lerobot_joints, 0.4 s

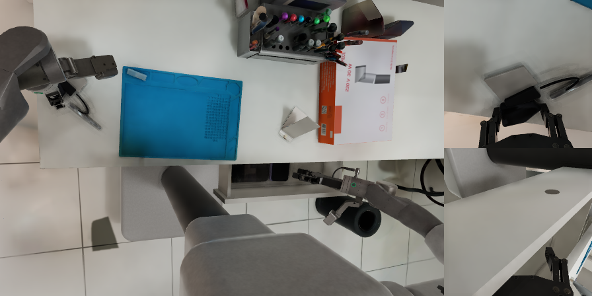R joints -36 80 -34 -85 -91 -13 -44, 113 -338 78, 12 71 -70, -1 70 71, 72. L joints -74 67 104 -99 -16 52 -52, 340 372 150, -3 10 -99, -94 -35 0, 61. Camera 294 207 892, -11 -31 -94, 5 -95 31
{"right_j1.pos": -35.6, "right_j2.pos": 80.4, "right_j3.pos": -34.3, "right_j4.pos": -85.2, "right_j5.pos": -91.3, "right_j6.pos": -13.1, "right_j7.pos": -44.1, "right_grip.pos": 99, "left_j1.pos": -73.9, "left_j2.pos": 66.9, "left_j3.pos": 104.5, "left_j4.pos": -99.4, "left_j5.pos": -15.7, "left_j6.pos": 51.6, "left_j7.pos": -52.2, "left_grip.pos": 84}

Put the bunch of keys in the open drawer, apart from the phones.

{"right_j1.pos": -43.6, "right_j2.pos": 103.1, "right_j3.pos": -41.5, "right_j4.pos": -93.4, "right_j5.pos": -74.1, "right_j6.pos": 0.6, "right_j7.pos": -51.5, "right_grip.pos": 100, "left_j1.pos": -73.8, "left_j2.pos": 67.0, "left_j3.pos": 104.4, "left_j4.pos": -99.5, "left_j5.pos": -15.7, "left_j6.pos": 51.6, "left_j7.pos": -52.2, "left_grip.pos": 27}
